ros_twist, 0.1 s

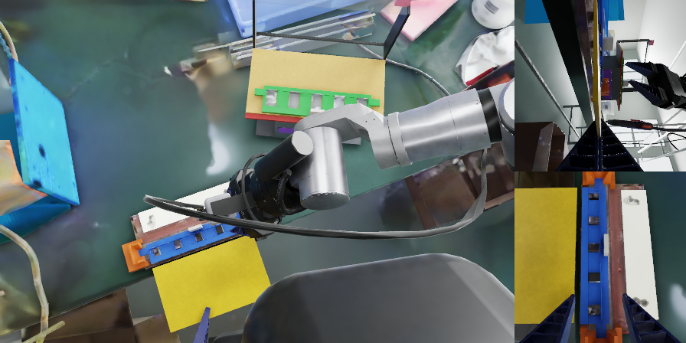R 273 70 95, -11 57 -82, 98 19 0, 48. L 106 143 23, 94 -33 1, -1 0 100, 3. Camera 152 36 919, 24 -4 -97, -15 -99 0

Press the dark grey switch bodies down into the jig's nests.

right_twist: {linear: {x: 0.000, y: 0.000, z: 0.000}, angular: {x: 0.00, y: 0.00, z: 0.00}}
right_gripper: {position: 0.049}
left_twist: {linear: {x: -0.006, y: -0.003, z: -0.002}, angular: {x: 0.00, y: 0.00, z: 0.00}}
left_gripper: {position: 0.000}
